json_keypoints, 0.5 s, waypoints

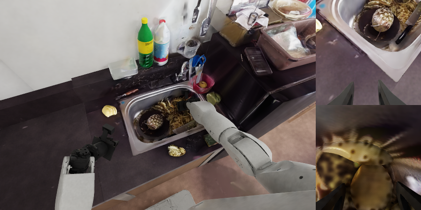R 653 -374 -118, 50 -3 -86, -21 -97 -9, 67. L 483 115 132, 41 -51 -75, -78 -63 0, 32. Base. Head -24 58. Camera 178 30 832, 49 -22 -84, -40 -92 0
{"right": {"points": [592.5, -371.1, -14.2, 662.1, -332.1, -113.7, 644.0, -416.4, -121.7]}, "left": {"points": [433.4, 176.8, 221.7, 463.0, 98.8, 131.6, 503.3, 131.4, 131.5]}, "base": [0.0, 0.0, 0.000], "head": [-0.419, 1.006]}

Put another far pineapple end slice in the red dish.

{"right": {"points": [592.2, -371.2, -14.6, 660.7, -336.8, -114.6, 644.6, -411.9, -121.7]}}
